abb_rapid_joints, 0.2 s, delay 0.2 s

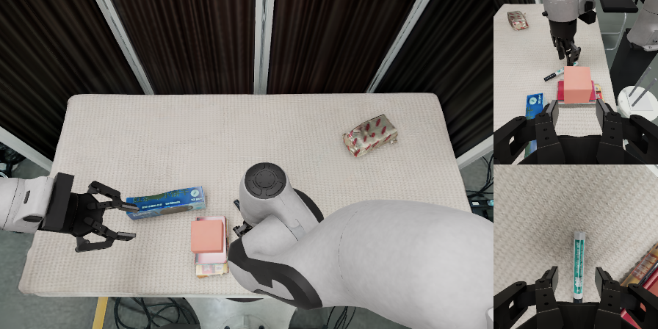R joints -2 9 31 -152 -11 159 136, 358 -31 52, 0 1 -100, -62 78 1, 46. L joints -46 -82 83 -158 32 113 30, 316 239 222, 1 -77 -64, -100 -4 2, 46. Camera 178 -8 872, 39 1 -92, 3 -100 0
T_ROB_R: MoveAbsJ [-1.6,8.5,30.7,-152.4,-11.4,159.5,135.9], vmax, fine, tool0;
T_ROB_R: g_MoveTo 45.6;
T_ROB_L: MoveAbsJ [-46.1,-82.1,82.8,-158.4,32.3,112.6,29.9], vmax, fine, tool0;
T_ROB_L: g_MoveTo 45.9;

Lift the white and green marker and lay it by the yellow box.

T_ROB_R: MoveAbsJ [-1.7,8.3,30.8,-152.7,-11.2,159.3,135.7], vmax, fine, tool0;
T_ROB_R: g_MoveTo 45.5;
T_ROB_L: g_MoveTo 46.0;
